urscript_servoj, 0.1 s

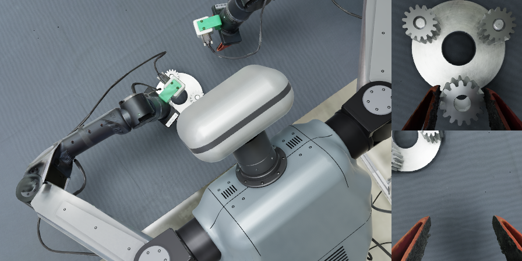R joints 24 130 -57 -20 -65 5, 391 -183 116, 12 32 -94, 94 -34 1, 60. L joints -15 153 -56 34 74 -20, 327 37 64, 7 -33 -94, -98 -22 0, 42. Camera 53 138 1361, 13 -10 -99, -59 -81 0
servoj([0.4251, 2.2700, -0.9871, -0.3455, -1.1420, 0.0954]) # right
rq_move(87) # right
servoj([-0.2609, 2.6750, -0.9696, 0.6020, 1.2977, -0.3478]) # left
rq_move(137) # left

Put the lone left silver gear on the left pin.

rq_move(83) # right
servoj([-0.2469, 2.6788, -0.9733, 0.6187, 1.3051, -0.3570]) # left
rq_move(178) # left
